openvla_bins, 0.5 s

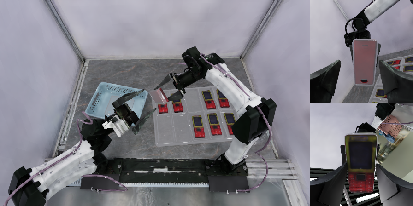R 26 -37 638, -85 46 24, 50 85 14, 55. L -32 -4 580, 83 -48 -28, 54 83 16, 80. Camera 857, -3 -50 -87

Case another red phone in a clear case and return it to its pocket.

147 126 169 168 147 114 114 111 126 149 89 108 113 231
